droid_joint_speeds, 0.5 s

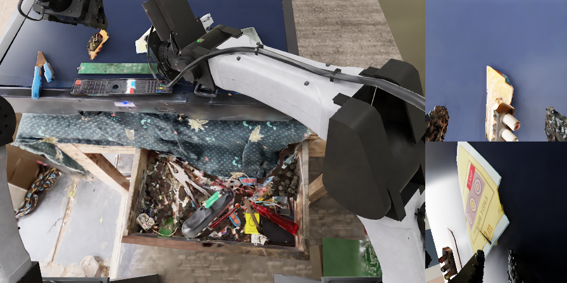R joints 43 135 115 -16 6 89, 492 121 127, 66 46 -60, -43 -42 -80, 21. L joints -1 138 147 -74 7 11, 549 278 164, 40 -12 -91, -24 -97 2, 74. Camera 59 -2 550, 44 1 -90, 0 -100 -1

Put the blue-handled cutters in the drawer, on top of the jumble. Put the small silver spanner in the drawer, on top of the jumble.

[-0.28, -0.54, -0.30, -0.57, -0.09, -0.04, 0.77, 0.25, -0.58, -0.78, -0.23, -0.20, -0.41, 0.19]
